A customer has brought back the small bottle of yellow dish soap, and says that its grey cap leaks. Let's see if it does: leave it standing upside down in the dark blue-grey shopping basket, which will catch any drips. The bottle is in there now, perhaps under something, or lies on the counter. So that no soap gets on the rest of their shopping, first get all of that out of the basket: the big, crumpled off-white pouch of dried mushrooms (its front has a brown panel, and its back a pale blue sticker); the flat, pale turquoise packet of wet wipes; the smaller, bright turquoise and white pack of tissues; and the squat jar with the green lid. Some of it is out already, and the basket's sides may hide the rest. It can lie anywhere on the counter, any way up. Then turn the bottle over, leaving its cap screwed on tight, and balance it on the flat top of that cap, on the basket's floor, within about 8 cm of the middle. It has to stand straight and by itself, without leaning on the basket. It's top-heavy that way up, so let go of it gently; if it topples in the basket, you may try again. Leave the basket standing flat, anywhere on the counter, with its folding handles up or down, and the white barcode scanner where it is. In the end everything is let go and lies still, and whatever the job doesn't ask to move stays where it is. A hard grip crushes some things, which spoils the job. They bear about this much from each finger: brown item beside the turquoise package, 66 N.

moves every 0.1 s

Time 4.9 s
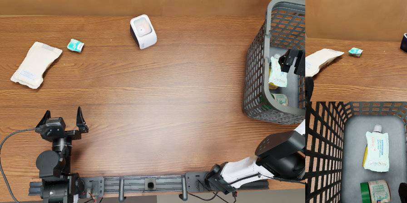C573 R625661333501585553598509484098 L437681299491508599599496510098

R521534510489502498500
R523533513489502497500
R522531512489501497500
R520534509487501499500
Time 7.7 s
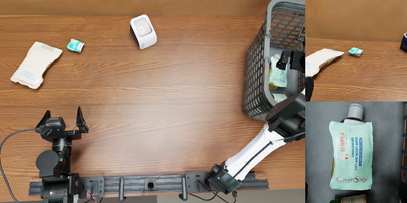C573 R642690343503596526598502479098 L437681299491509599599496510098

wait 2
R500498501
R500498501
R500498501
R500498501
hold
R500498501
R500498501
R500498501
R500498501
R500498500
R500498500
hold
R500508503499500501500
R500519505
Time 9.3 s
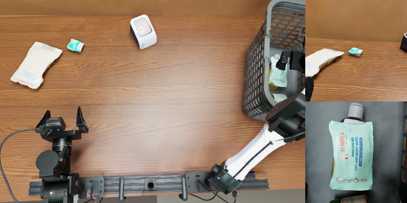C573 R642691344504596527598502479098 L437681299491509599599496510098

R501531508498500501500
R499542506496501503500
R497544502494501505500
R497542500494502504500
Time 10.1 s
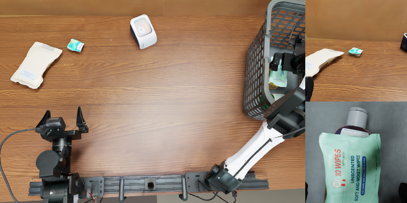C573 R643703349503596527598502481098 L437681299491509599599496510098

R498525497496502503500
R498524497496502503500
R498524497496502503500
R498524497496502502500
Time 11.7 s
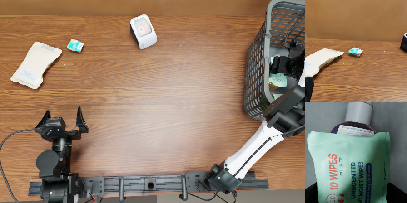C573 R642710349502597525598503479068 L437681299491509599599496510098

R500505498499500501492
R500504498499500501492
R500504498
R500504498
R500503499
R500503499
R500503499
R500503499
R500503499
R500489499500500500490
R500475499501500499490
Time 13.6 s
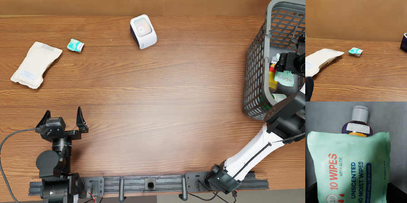C573 R638691343503597526598502479068 L437681299491509599599496510098

R487413492515499491490
R481410489515499491490
R483426491512499493490
R480418492514498492490
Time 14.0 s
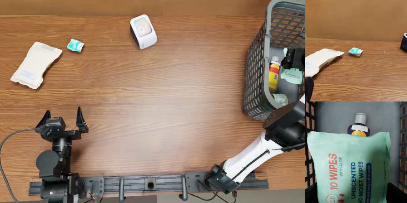C573 R634677339507595531598500479068 L437681299491509599599496510098

R473413492515498492490
R478421496516499491490
R485430499516499491490
R480426495516499491490
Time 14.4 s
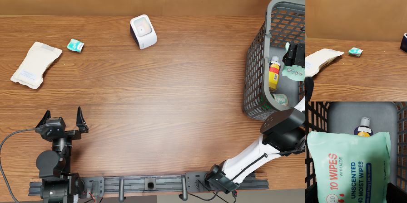C573 R629667338509593535598498480068 L437681299491509599599496510098

R466422495515499492490
R468427495515499492490
R461418497517499490490
R474432493515501492490
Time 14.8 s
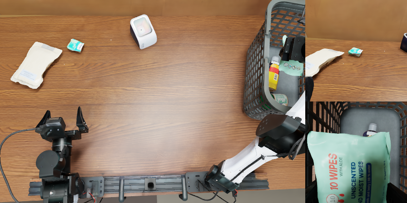C573 R620656339510592539598497482068 L437681299491509599599496510098

R470439495514501493490
R465444496513501494490
R457442497513501494490
R467444495514501494490
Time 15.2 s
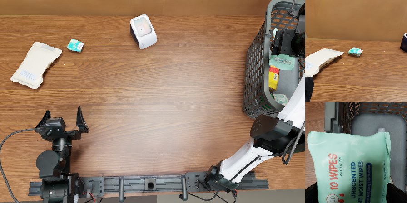C573 R609651341510591541599496483068 L437681299491509599599496510098

R468449496514502495490
R466456498512503496490
R459461503511503497490
R469463500511502498490
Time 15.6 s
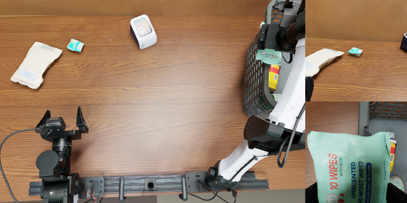C573 R597648344510590543599496484068 L437681299491509599599496510098

R476472502510503498490
R478482505508503499490
R473491510506503499490
R477489505505502500490
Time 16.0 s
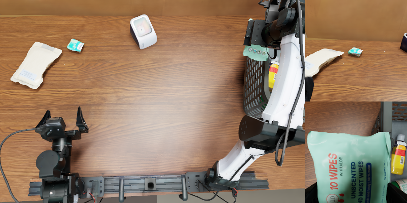C573 R589650348510590543599497483068 L437681299491509599599496510098

R484496507504502500490
R488506511502502500490
R485515516500502501490
R487508511
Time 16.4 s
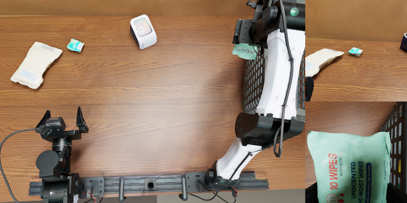C573 R584658353509591539598498482068 L437681299491509599599496510098

R490508511502501500490
R492509511503501500490
R490515514501500500490
R491509509
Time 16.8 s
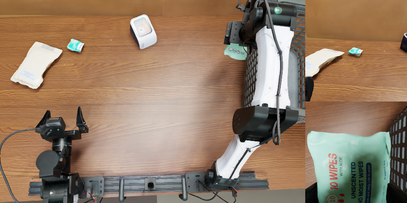C573 R582667357508593536598499482068 L437681299491509599599496510098

R494511511501500500490
R496512512502500500490
R496518515502500500490
R496511510
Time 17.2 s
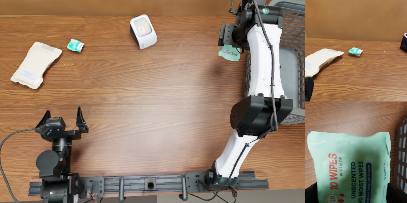C573 R581678361507595532598499482068 L437681299491509599599496510098

R497512510501500501490
R499511512502500501490
R499518516502499501490
R499511511
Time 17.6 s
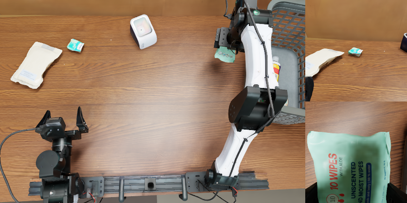C573 R581687365506595529598499482068 L437681299491509599599496510098

R500512510502499502490
R501512513503499502490
R502518516502499502490
R501512511502498502490
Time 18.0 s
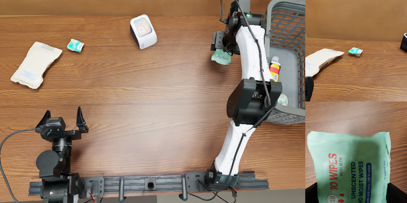C573 R581700368505597524598499482068 L437681299491509599599496510098

R501512513502498502490
R502510516504498502490
R503516520503498503490
R503506517504498502490
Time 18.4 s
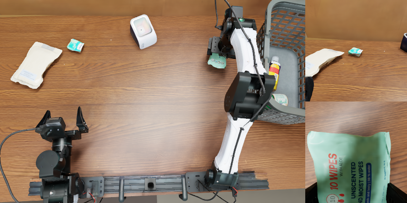C573 R581714369503598518599500483068 L437681299491509599599496510098

R504504518506498502490
R503498522509498501490
R503501520507498501490
R502500513504498501490
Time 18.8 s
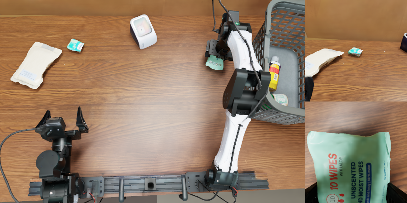C573 R581723371502598517599501483068 L437681299491509599599496510098

R502498513506498501490
R503490516509499501490
R502491514508499501490
R502494506505499501490
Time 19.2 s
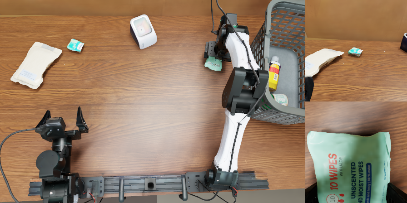C573 R581726373502598520599501484068 L437681299491509599599496510098

R502496505504499501490
R502498505504499501490
R502501505504499501490
R502502505503499501490
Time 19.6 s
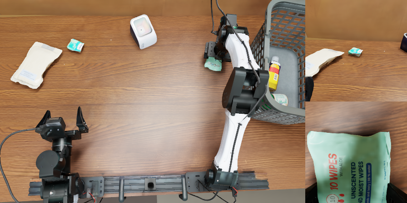C573 R581726373503598521599501484068 L437681299491509599599496510098

R502504505503499501490
R502506505503499501490
R502506505503499501531
R502506505502499501531
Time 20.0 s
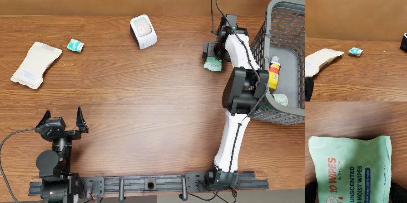C573 R582727374502597523599502483088 L437681299491509599599496510098

R502505502501499501519
R500500500500500500500
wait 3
R500486500
R500472500
R501448501502501500500
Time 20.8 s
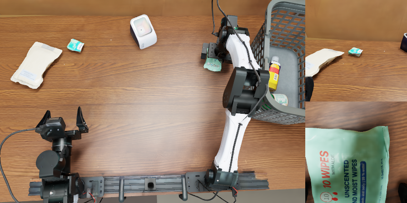C573 R582727371502598517598502482097 L437681299491509599599496510098

R502425508508502500500
R503430516512502499492
R503417515517504499492
R502425513516504499492
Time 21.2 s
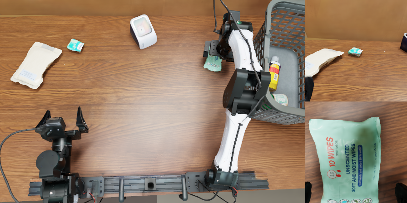C573 R582719370501599516598502480090 L437681299491509599599496510098

R502429513515503499500
R502418509517504500500
R502428509515504500500
R502410506519505500500
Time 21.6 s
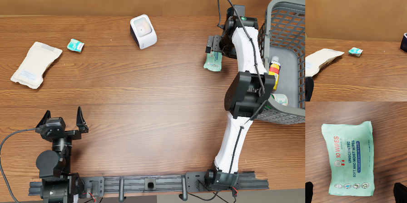C573 R582710370502598520597503477087 L437681299491509599599496510098

R501419507517504499500
R500407503519506499500
R500422503517504500500
R502410500520506500500
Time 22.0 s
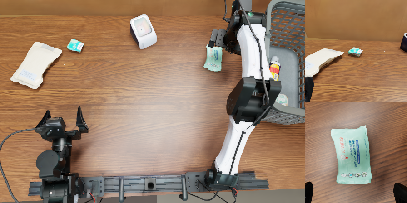C573 R582698369503596527596505473087 L437681299491509599599496510098

R502421500518505499500
R501410495519507500500
R501425496516505500500
R505415491519508500500
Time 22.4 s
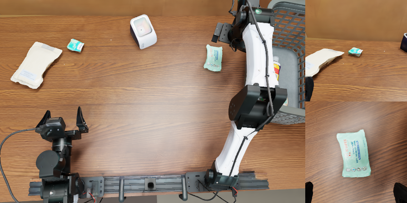C573 R581686368504594533595507468087 L437681299491509599599496510098

R504425494517506499500
R505411486520508499500
R506424489517507499500
R513416481519511500500
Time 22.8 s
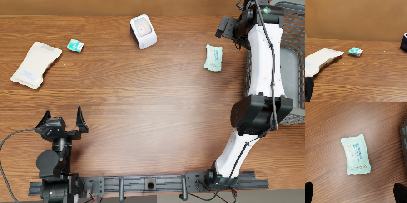C573 R581675366505592540593510464087 L437681299491509599599496510098

R513430484517509500500
R520420477519513500500
R514433480516510499500
R523436472516515501500
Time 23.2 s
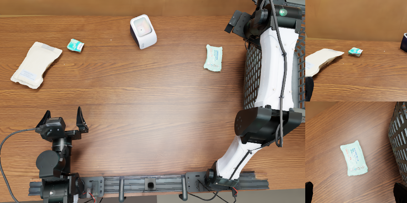C573 R586661362509587548588516455087 L437681299491509599599496510098

R531438465516519502500
R539446460514522503500
R540452462514522502500
R532461468512519501500
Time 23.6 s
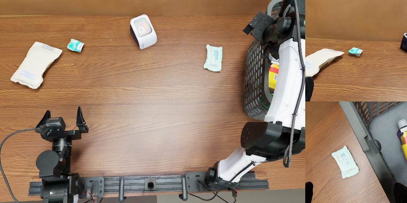C573 R597654353515585551577522441087 L437681299491509599599496510098

R530473470509518502500
R531480470508518502500
R532481471507517501500
R531484471506517501500
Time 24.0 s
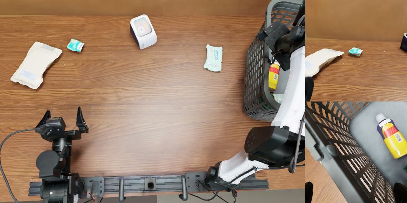C573 R609658345521587546562524425087 L437681299491509599599496510098

R529486471506517501500
R528489472505517501500
R527492472503517501500
R526497472501517501500
